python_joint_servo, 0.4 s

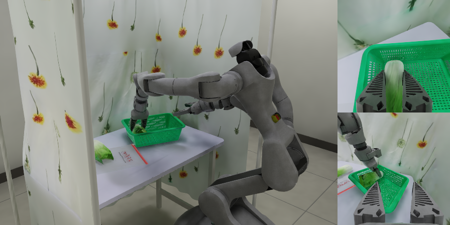R joints -89 -1 -29 -164 -30 -59 -6, 446 -165 191, 93 -7 -37, -1 -99 17, 119. L joints -33 11 93 -53 -99 58 15, 675 -32 54, 35 -21 -91, -58 -81 -3, 62. Camera -590 1395 857, 55 -76 -34, -81 -58 0
right.servo_j([-1.546, -0.019, -0.507, -2.856, -0.531, -1.037, -0.105])
right.gripper.move(0.119)
left.servo_j([-0.584, 0.189, 1.617, -0.931, -1.724, 1.018, 0.257])
left.gripper.move(0.062)

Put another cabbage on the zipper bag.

left.servo_j([-0.590, 0.192, 1.615, -0.937, -1.729, 1.026, 0.265])
left.gripper.move(0.057)
